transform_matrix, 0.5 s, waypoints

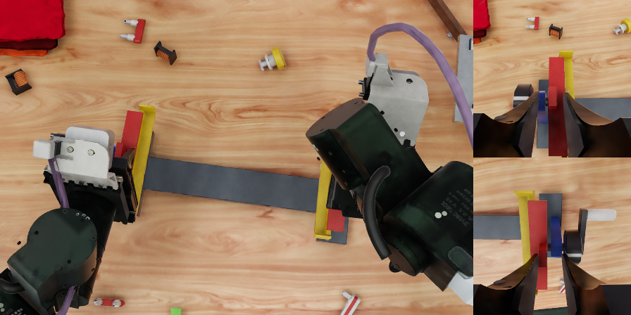R 271 -142 140, 49 -6 -87, -11 -99 1, 27. L 306 152 139, 94 -13 -32, -14 -99 -1, 28. Camera 148 -1 755, 24 0 -97, 0 -100 0
right matrix: 0.863 -0.113 0.492 0.271 -0.095 -0.994 -0.062 -0.142 0.496 0.007 -0.869 0.140; gripper: 0.027
left matrix: 0.319 -0.143 0.937 0.306 -0.059 -0.990 -0.131 0.152 0.946 -0.014 -0.325 0.139; gripper: 0.028

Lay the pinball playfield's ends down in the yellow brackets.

right matrix: 0.747 -0.283 0.601 0.281 -0.324 -0.945 -0.042 -0.175 0.580 -0.163 -0.798 0.189; gripper: 0.028
left matrix: 0.305 -0.358 0.882 0.309 -0.153 -0.933 -0.326 0.155 0.940 -0.036 -0.340 0.205
